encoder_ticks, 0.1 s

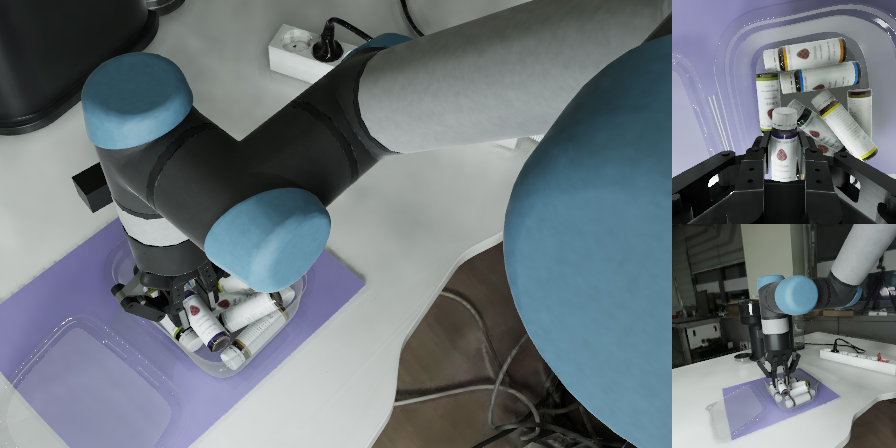R joints -182 -63 109 -135 -90 9, 564 115 64, -1 0 -100, -19 -98 0, 22. Camera 185 340 812, 37 -43 -83, -76 -66 0
-23,1326,3293,511,1024,2147,22

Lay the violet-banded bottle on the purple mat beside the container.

-24,1295,3278,550,1025,2146,0
